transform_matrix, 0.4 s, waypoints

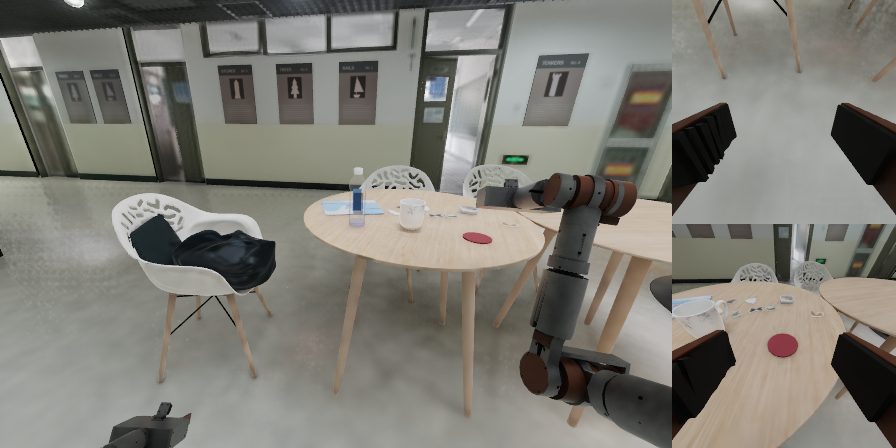R 824 -433 166, 90 -26 -34, -28 -96 -1, 72. L 661 466 -434, 75 2 -66, -1 -100 -4, 72. Base. Camera 137 0 367, 94 0 -35, 0 -100 0
right matrix: 0.329 -0.279 0.902 0.824 -0.102 -0.960 -0.260 -0.433 0.939 -0.006 -0.344 0.166; gripper: 0.072
left matrix: 0.664 -0.006 0.748 0.661 -0.035 -0.999 0.023 0.466 0.747 -0.041 -0.663 -0.434; gripper: 0.072
base: 0.000 0.000 0.000

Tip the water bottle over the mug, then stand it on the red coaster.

right matrix: 0.330 -0.278 0.902 0.824 -0.102 -0.961 -0.259 -0.433 0.939 -0.007 -0.345 0.166
left matrix: 0.664 -0.006 0.748 0.661 -0.035 -0.999 0.023 0.466 0.747 -0.041 -0.663 -0.433
base: 0.007 0.017 0.040
